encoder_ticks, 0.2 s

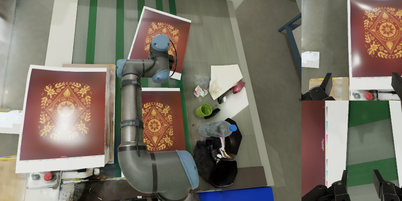R joints -90 -145 -43 -77 89 101, 858 -341 93, 7 -2 -100, -98 20 -7, 39. L joints -45 -52 -110 -85 70 41, 373 266 440, 51 1 -86, -1 -100 -2, 88. Camera 451 -201 923, 25 -15 -96, -5 -99 14
1030,393,1555,1174,3060,3195,39,1538,1451,802,1086,2839,2511,88

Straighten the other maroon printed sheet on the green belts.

1027,314,1702,1113,3055,3235,39,1538,1451,802,1086,2839,2511,88
